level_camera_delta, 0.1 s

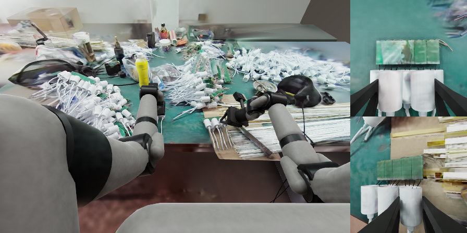R 223 576 537, -48 78 40, 87 48 11, 26. L -99 582 613, 1 84 54, 100 0 -1, 62. Base. Camera 623, 0 71 70, 100 0 0

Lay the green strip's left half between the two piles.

R500500500500500500474 L500500500500500500465 B500500500
